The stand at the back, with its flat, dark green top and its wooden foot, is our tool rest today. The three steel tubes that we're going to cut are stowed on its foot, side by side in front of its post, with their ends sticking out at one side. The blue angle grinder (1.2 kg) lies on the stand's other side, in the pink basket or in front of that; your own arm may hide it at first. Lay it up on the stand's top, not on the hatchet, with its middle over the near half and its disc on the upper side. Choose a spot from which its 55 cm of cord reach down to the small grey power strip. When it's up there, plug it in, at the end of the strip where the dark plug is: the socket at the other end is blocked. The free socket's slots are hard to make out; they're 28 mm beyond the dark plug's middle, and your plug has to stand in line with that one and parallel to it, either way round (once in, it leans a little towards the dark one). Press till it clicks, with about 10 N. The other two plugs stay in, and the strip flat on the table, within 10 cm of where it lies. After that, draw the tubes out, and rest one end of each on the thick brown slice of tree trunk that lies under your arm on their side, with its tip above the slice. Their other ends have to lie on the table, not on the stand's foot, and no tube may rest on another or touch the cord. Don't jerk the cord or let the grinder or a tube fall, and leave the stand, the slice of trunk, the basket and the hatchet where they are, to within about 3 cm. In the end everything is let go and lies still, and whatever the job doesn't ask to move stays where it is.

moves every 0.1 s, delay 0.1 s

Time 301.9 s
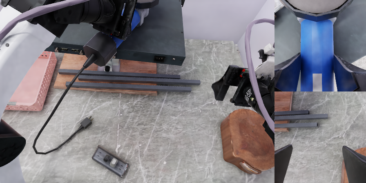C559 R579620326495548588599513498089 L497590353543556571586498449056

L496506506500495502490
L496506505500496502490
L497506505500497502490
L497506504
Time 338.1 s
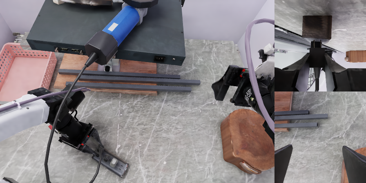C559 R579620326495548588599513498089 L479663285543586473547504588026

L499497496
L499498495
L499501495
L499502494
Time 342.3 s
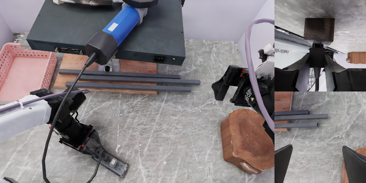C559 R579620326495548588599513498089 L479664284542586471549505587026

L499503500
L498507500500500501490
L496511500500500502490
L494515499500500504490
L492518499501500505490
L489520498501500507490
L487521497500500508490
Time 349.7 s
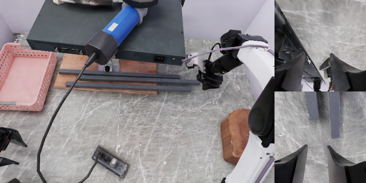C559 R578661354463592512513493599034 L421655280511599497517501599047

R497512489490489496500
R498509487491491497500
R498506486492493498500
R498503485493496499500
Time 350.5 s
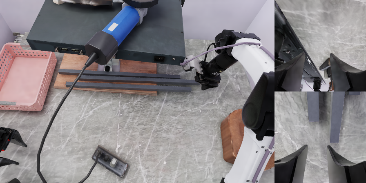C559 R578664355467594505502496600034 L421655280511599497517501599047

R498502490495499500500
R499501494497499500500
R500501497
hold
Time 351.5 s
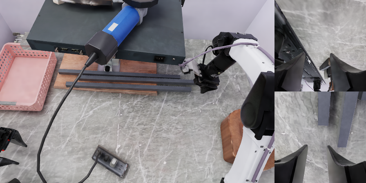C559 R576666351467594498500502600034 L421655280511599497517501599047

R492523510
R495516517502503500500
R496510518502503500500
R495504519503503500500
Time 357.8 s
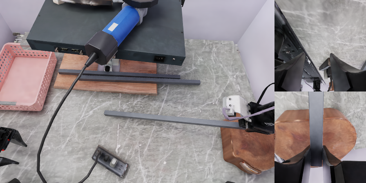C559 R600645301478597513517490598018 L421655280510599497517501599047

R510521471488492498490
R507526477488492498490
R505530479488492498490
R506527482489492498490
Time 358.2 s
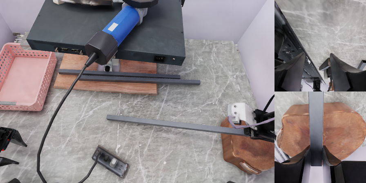C559 R602646296478597512518492598018 L421655280510599497517501599047

R506525485490491497490
R507524487491492497490
R507525487491492497490
R507525487490492497490
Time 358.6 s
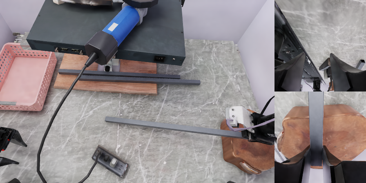C559 R602650296477597512518492598018 L421655280510599497517501599047

R507523487490492497490
R506520487490492497490
R506519486490492497490
R506518486490493497490
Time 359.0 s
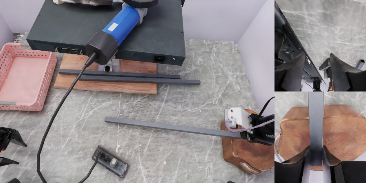C559 R602651296478597512517492598018 L421655280510599497517501599047

R505518485490493497490
R505517485489493497490
R505515486490493498490
R506511489492494497490
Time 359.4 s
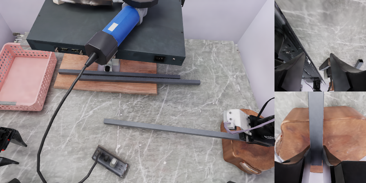C559 R602654295477597509516494599018 L421655280510599497517501599047

R505506491494495497490
R504502493496497497490
R503499496498499498490
R501499497
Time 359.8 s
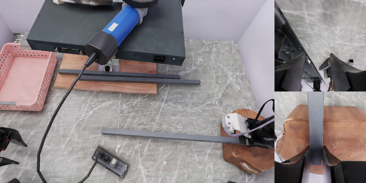C559 R603656293479598503511499599018 L421655280510599497517501599047

hold
hold
hold
R498499501
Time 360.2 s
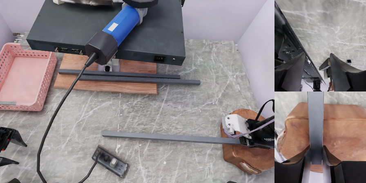C559 R604656292480598502510500600018 L421655280510599497517501599047

R498499501
R498499500
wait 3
R498499501
R499499502
R499499502
hold
R500499502
R500499502501500500522
R500499502501500500522
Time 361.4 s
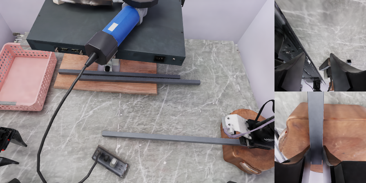C559 R604656292480598501510501599018 L421655280510599497517501599047

R500499502501500500521
R500500503
R500500503
R500500503
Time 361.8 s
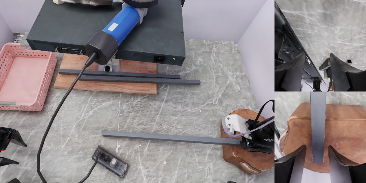C559 R603656292480598501510501599039 L421655280510599497517501599047

R501500503
R501500503
R501500503
R500500503
R500500503
R500500502
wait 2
R497483504
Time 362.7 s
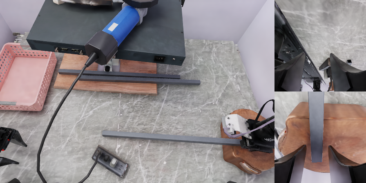C559 R604656292480598502510500599039 L421655280510599497517501599047

R495466508500500502500
R488468520500499504505
R479481525498499507505
R475500518495499509500
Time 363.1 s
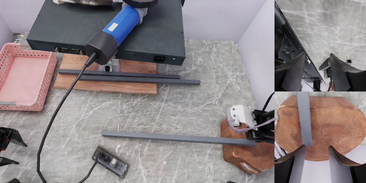C559 R604646299483598508509493599042 L421655280510599497517501599047

R474510520494500510500
R476510526497500509500
R475511535499500508500
R475513541500500508500
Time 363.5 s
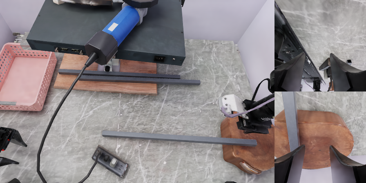C559 R598647306476597504506497600044 L421655280510599497517501599047

R476513543501500508500
R478512545501500507500
R479512546501500507500
R479512546501500507500
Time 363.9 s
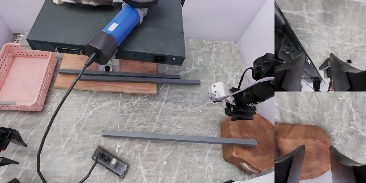C559 R592651319471595504504497600044 L421655280510599497517501599047

R479513545501500507500
R480513544501500506500
R480513545501500506500
R481513545501500506500
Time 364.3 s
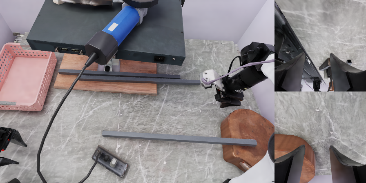C559 R587654333467594505502495600044 L421655280510599497517501599047

R481513545500500506500
R481514544500500505500
R482513541499500505500
R485512528498500505500
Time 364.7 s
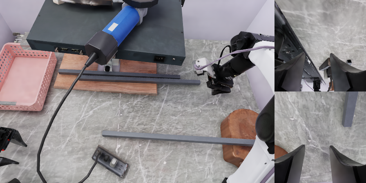C559 R583657348464593507501493600044 L421655280510599497517501599047

R487511521498500505500
R488510515497500504500
R488509514496500504500
R487510512496500504500
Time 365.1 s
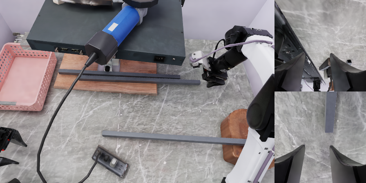C559 R581658357462592510501490600044 L421655280510599497517501599047

R488511507495500504500
R489510503495500504500
R490509503495500504500
R490509503495500503500
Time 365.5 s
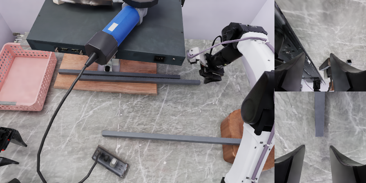C559 R580659362461592510501490599044 L421655280510599497517501599047

R490509503495500503500
R490510502495500503500
R491509499495500503500
R493509496495500503500
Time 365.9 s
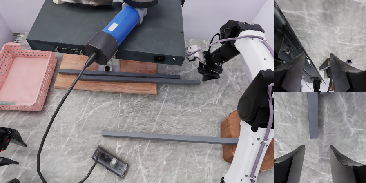C559 R579660365461592510501490599044 L421655280510599497517501599047

R493508494495500503500
R493508494495500503500
R493508495496500503500
R494508495496500503500
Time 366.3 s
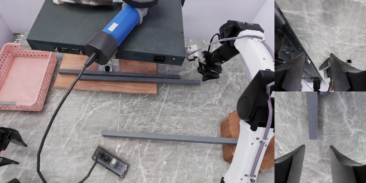C559 R578660365461591509501490600044 L421655280510599497517501599047

R495507496496500502500
R496506496497500502500
R497503498
hold
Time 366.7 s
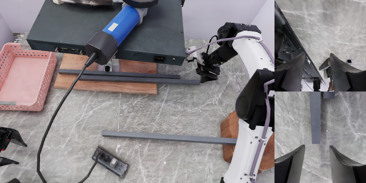C559 R577662364459591506501494600044 L421655280510599497517501599047

hold
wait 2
R498508500
R496516499
R495521500
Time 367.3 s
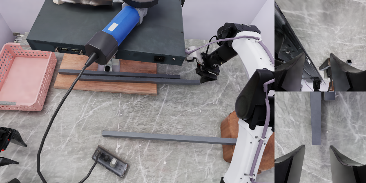C559 R577663363458591505501495600044 L421655280510599497517501599047

R496516503
R498510508504500499500
R499510508504500499500
R499511506503500499500
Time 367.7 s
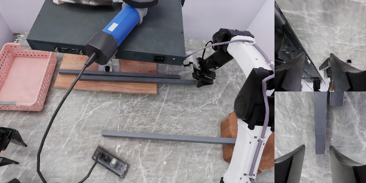C559 R575668362458591503501497600044 L421655280510599497517501599047

R499512505
R499511505503500499500
R500509505
R500510504
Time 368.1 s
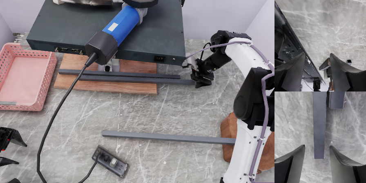C559 R574671362458591504501496600044 L421655280510599497517501599047

R499509505
R499508504
R500506504
R501504505
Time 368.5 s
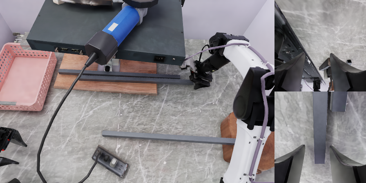C559 R574673362458591504501496600044 L421655280510599497517501599047

R502503504
R502503504
R502503503502500499460
R502502503501500499460
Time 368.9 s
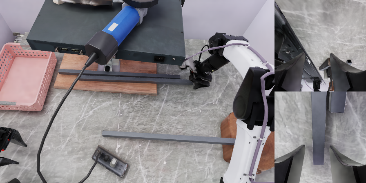C559 R573673363458591505501495600037 L421655280510599497517501599047

R502501502501500499469
R502501501501500499482
R502501501500500499482
R502501500500500499482
R502501499
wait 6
R511488495
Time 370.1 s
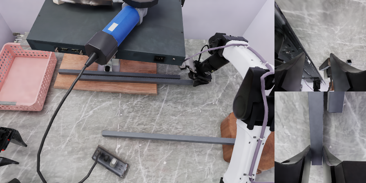C559 R573673363458590506501494600018 L421655280510599497517501599047

R522474490499501498490
R529465481499501497490
R536456472498501496490
R537454464500501496490
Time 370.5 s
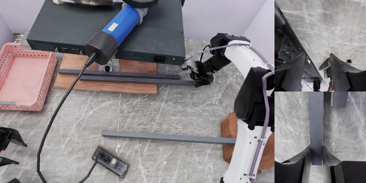C559 R576672361459591504502497600018 L421655280510599497517501599047

R532453459502501496490
R522458462503500498490
R516462463503499499490
R514467463503498500490
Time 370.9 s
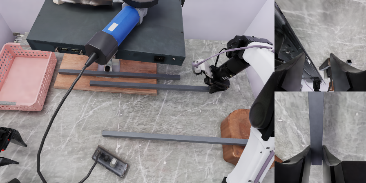C559 R587665349464593503506499600018 L421655280510599497517501599047

R513471462502499500490
R514470460
R514469460503499499490
R513471460
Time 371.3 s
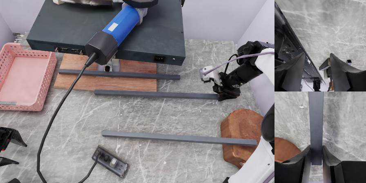C559 R592661338466594502508500600018 L421655280510599497517501599047

R514471459502499500490
R514473457501499500490
R513475457500499500490
R512476455500498500490
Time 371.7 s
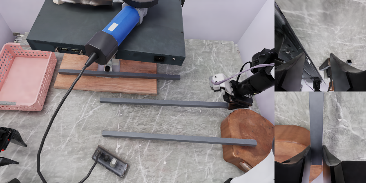C559 R598657326469595504510499599018 L421655280510599497517501599047

R512476454500498499490
R511477455
R510480457499498500490
R508484461
